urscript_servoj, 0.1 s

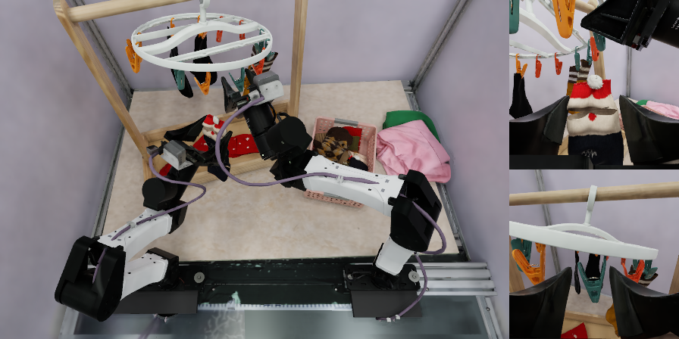R joints 58 97 79 50 29 -15, 354 78 454, 82 37 44, 43 -90 -4, 53. L joints -21 64 20 79 16 -7, 298 139 344, 64 -54 55, -61 -79 -5, 71. Camera -158 16 955, 48 4 -88, 0 -100 -4
servoj([1.0144, 1.7012, 1.3862, 0.8664, 0.5064, -0.2665]) # right
rq_move(98) # right
servoj([-0.3695, 1.1097, 0.3435, 1.3845, 0.2850, -0.1256]) # left
rq_move(46) # left

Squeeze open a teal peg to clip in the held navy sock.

servoj([1.0182, 1.7128, 1.3907, 0.9027, 0.5823, -0.1844]) # right
rq_move(164) # right
rq_move(75) # left
